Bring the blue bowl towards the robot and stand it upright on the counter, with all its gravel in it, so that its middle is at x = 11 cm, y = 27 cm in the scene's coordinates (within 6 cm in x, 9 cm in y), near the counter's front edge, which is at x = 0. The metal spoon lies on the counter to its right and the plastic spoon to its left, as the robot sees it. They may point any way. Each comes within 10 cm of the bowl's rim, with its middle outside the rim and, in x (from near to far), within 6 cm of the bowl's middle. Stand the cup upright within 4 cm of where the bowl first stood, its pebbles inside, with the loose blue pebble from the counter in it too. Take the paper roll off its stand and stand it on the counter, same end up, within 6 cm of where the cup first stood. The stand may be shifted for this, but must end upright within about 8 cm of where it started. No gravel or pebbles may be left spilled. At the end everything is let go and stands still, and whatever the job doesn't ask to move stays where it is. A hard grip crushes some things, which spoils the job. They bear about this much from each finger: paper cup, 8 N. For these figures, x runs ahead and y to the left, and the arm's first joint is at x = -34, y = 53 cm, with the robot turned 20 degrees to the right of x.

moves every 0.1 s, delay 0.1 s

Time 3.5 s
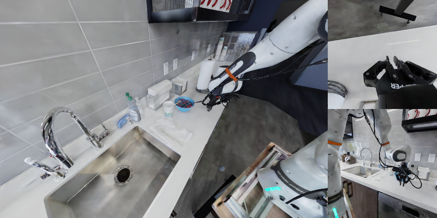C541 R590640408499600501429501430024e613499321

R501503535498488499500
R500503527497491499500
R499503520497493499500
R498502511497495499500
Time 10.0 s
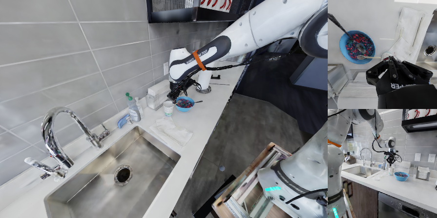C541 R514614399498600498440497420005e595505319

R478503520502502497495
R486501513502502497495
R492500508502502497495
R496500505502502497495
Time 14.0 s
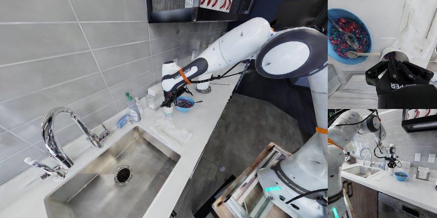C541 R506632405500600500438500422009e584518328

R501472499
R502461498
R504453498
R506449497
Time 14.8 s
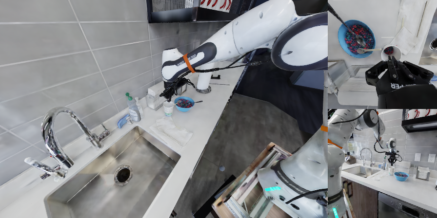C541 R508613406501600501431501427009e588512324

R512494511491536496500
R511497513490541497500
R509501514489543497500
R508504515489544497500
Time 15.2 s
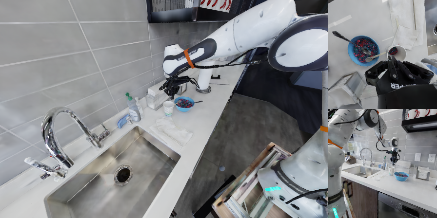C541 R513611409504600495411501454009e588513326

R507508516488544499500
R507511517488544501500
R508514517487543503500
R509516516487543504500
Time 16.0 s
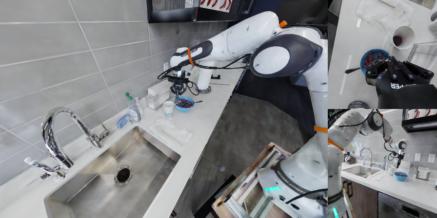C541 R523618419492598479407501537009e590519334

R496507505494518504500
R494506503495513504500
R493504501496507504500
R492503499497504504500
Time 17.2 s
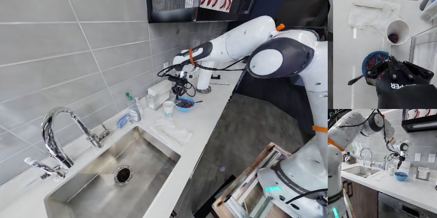C541 R523621420484596476418501557009e590521336

R499498501
hold
hold
hold
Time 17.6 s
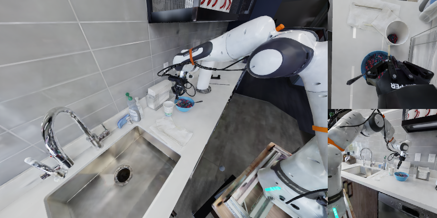C541 R523621421484596476417500556009e591521336

hold
hold
R499502496499500499516
R497505493499500499516
R493510489500499500514
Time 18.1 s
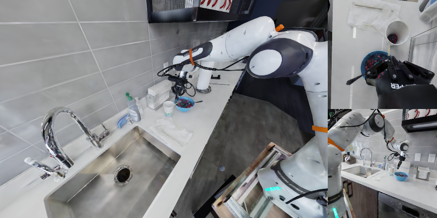C541 R523621420484596476417500555017e590521336

R491514484
R490519483
R490522483
R492523485
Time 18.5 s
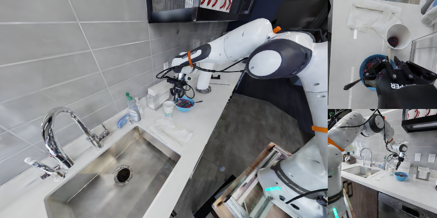C541 R520624417484595474416501554026e590522336

R494524487
R496519490
R498515493
R499509495
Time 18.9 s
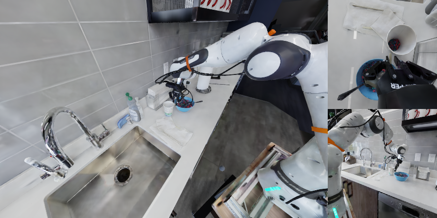C541 R518631414484595473416501554026e588523336

R499504497
R500502498
R500501498
R500501498
R500501498
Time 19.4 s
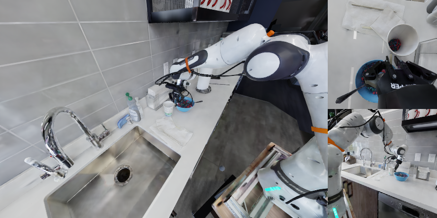C541 R518632413484595474416501554026e588523336

R500501497
R502499497
R503497497
R503496498
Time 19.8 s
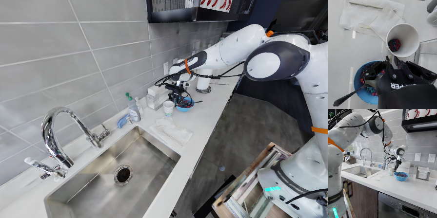C541 R517633413484595475416500554026e587523335

R503496499
R501498500
hold
hold
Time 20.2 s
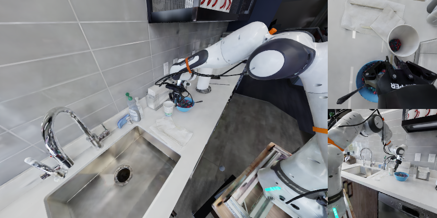C541 R518632412484596476416499554026e588521334

R499502500
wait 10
R499501501500499499474
R499501501500499500474
R499500501500499500477
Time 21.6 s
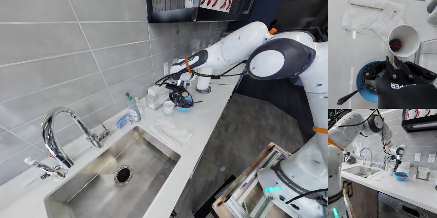C541 R518632412484596475416500555018e588521334

R499500502500500500487
R499499502500500500491
R500499501500500500491
R500499500500500499491
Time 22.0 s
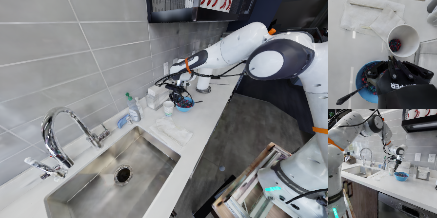C541 R518632412484596476416500554009e588522334

R501500500
hold
R502496500502500498491
R503492500504499496491
R505486500508499494491
R506480501512499492491
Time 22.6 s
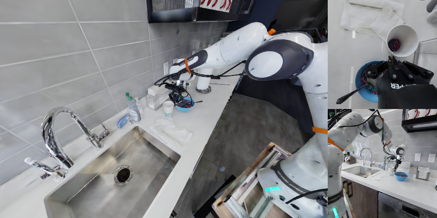C541 R517632413485596477416500554009e587522334

R509475500515500490491
R513472497517500489491
R518475491516498490491
R522479486513495492491
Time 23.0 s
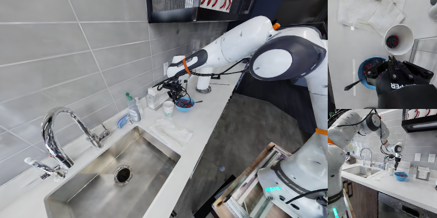C541 R517626415495599490416501554009e585518329

R532487475509487496491
R541494466505480498491
R554498452503469499491
R563500440501461500492
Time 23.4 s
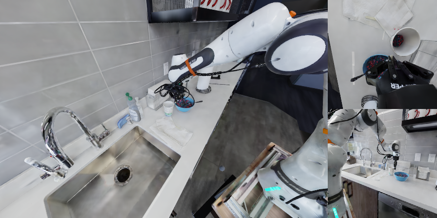C541 R524624410501600499409501541009e589510321

R568499430501456501491
R569498424500453502491
R570497422500452502491
R571496422501451502491
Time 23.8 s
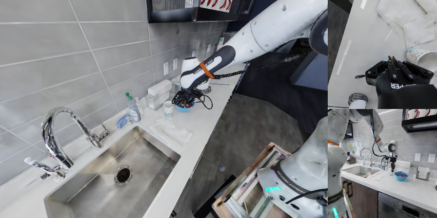C541 R541626394502600498400502500009e600499312

R569496426501452502491
R566496428502453503491
R557498438502458503491
R549499447502463503492
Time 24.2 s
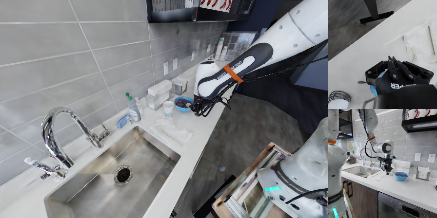C541 R556627377502600497407501463009e612492303

R537507460503472503492
R528514471503480502492
R519526482503487502492
R513535490503491501492
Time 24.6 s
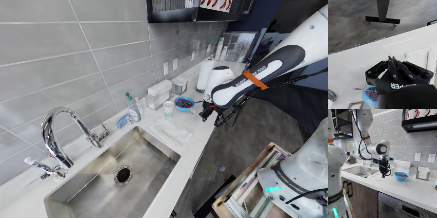C541 R566631366501600498419500442009e619489296

R508537496502494501492
R505538500502495501492
R503532501501496501492
R501526501501497501492
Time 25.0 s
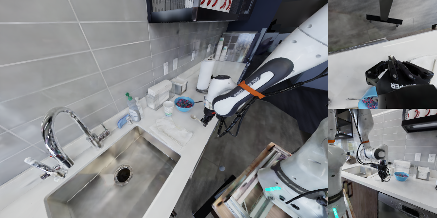C541 R568642364502600500421501438009e614491301

R500519500501497502492
R498514501501497502492
R498508501501497502492
R498503501501497502492
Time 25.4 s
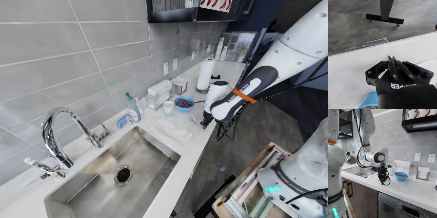C541 R569648364502600500421501438009e610493305

R498500501500497502492
R497499501500497502492
R497498501501497502492
R498499501501497502492
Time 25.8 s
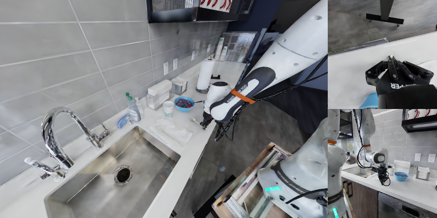C541 R569648364502600499421501438009e609493305

hold
hold
hold
R502500498
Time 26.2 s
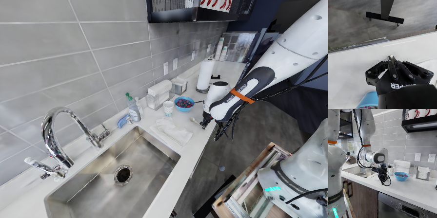C541 R568648365500600500423500436009e610493305

R501500498
R501500497
R501499498
hold
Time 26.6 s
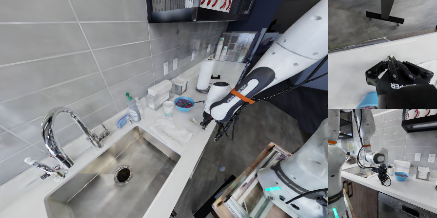C541 R568648364500600500423500436009e610493305

hold
hold
hold
hold
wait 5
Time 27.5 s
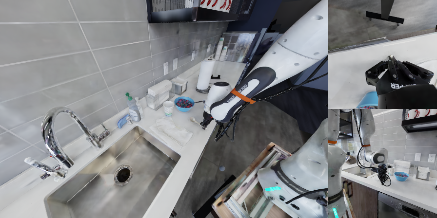C541 R568648364500600501423500436009e610493305

hold
hold
hold
R500500500499500499522
R500500500499500499522
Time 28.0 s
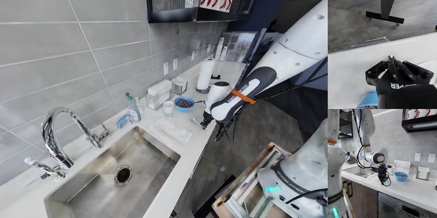C541 R569648364500600501423500436009e610493305

R500500500499500499522
R500499500499500499512
R500494500
R500489501
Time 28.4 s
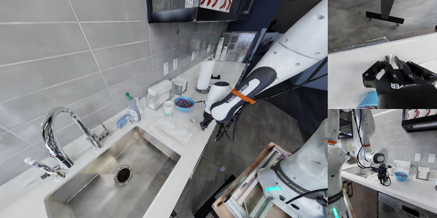C541 R569648364500600500423500436030e610493305

R499474501
R499461502
R499449502
R500443502
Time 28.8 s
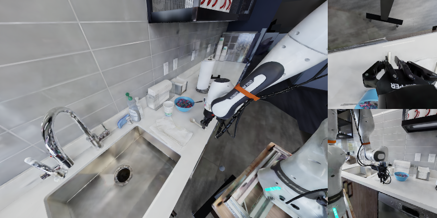C541 R568642364500600499423499436030e614491301

R497448506502499499500
R494456510503497498500
R486471521506491495500
R477483530509486492500
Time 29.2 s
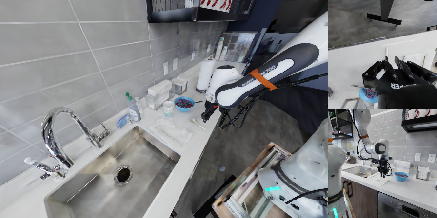C541 R566627365500600500425500434030e623488293

R463494542512479489500
R452501552513475487500
R444507559515473487500
R440511563515472487500
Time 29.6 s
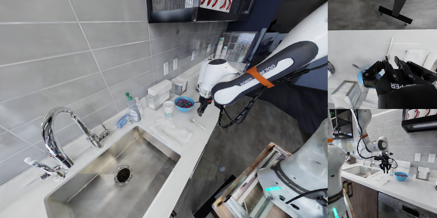C541 R558621376506599513440514421030e619489295

R442513559515474489500
R444514554514476491500
R452513545512480494500
R458512538510483495500
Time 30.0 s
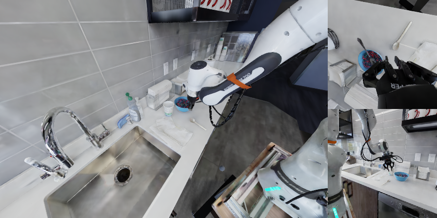C541 R545621391511595530464532412030e609493304

R467511528508487497500
R473510521506490498500
R481510514504493499500
R485509509503495500500
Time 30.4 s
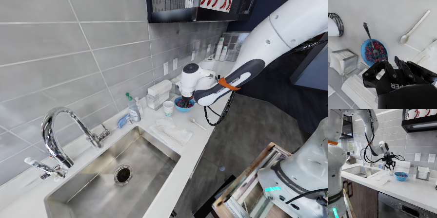C541 R538621399511592537475539411030e603496308

R488509506502496500500
R490509504501496500500
R490509503501497500500
R491510503501497500500
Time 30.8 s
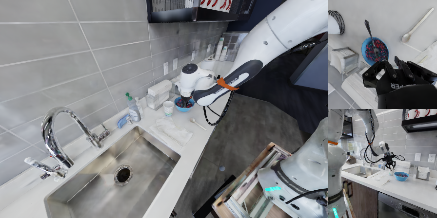C541 R537621400511592539477540411030e602497309

R492509503501497500500
R494507503
R497504502
hold
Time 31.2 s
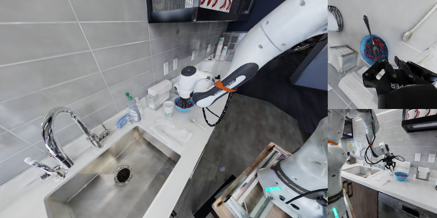C541 R535624400510591539479541411030e600498310

hold
R501497499
R501498499
R501498498
R501498498
R502498498
R502498498
R502498498
R502498498
R502499498
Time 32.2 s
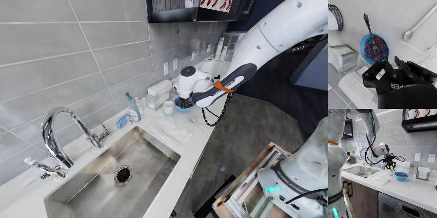C541 R535624401510591540479541411030e600498311

R502499498
R502500498
R502501498
R502501498
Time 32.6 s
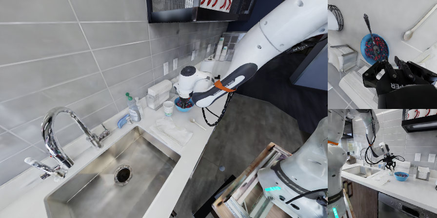C541 R535623401509591540479541411030e600498310

hold
hold
hold
hold
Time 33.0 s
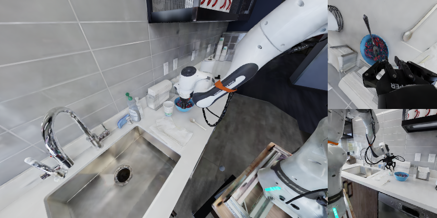C541 R535624400510591540479541411030e600498310

R500503502
R501507504
R503514508
R504520511
R503527514
R502531516
